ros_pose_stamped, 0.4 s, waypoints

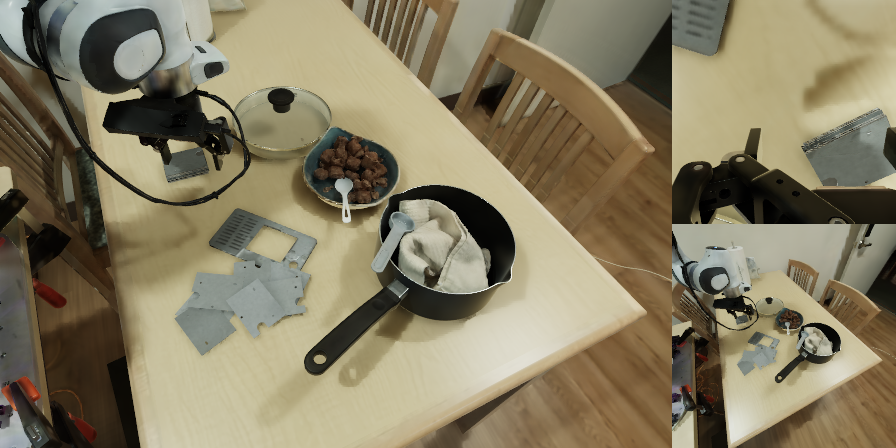R 376 198 53, -1 2 -100, -87 49 1, 87. Camera 372 -392 586, 27 55 -79, 92 -40 4
pose: {position: {x: 0.3763, y: 0.1980, z: 0.0533}, orientation: {x: -0.507, y: 0.862, z: 0.009, w: 0.001}}
gripper: {position: 0.0873}

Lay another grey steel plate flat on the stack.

pose: {position: {x: 0.3755, y: 0.1073, z: 0.0625}, orientation: {x: -0.171, y: 0.985, z: 0.018, w: -0.007}}
gripper: {position: 0.0878}
